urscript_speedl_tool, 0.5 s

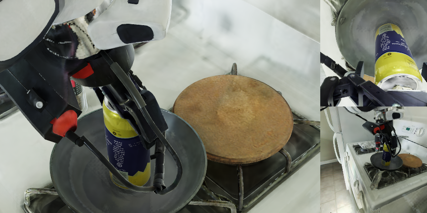R -37 448 436, 21 96 16, -62 1 78, 88. Camera 597, 0 69 72, 100 0 0

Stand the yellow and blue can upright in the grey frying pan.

speedl(in_tool([-0.001, 0.000, -0.086, 0.00, 0.00, 0.00]), a=5)
rq_move(0)
